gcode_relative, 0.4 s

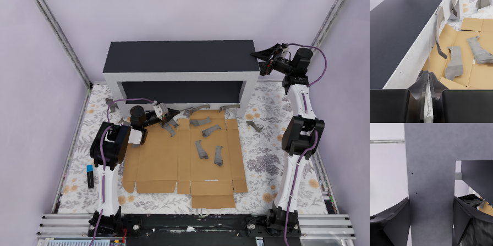R 614 -262 305, 59 81 1, 0 1 -100, 50. L 481 64 112, 37 -93 2, -90 -36 -24, 2. Camera -113 9 977, 52 2 -85, 0 -100 -2

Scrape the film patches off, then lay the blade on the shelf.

T1 G91 G1 X0.0 Y-0.6 Z0.0 A0.0 B0.0 C0.0 S8.3
T2 G91 G1 X-2.4 Y-27.7 Z2.2 A0.4 B-1.7 C-0.2 S0.0
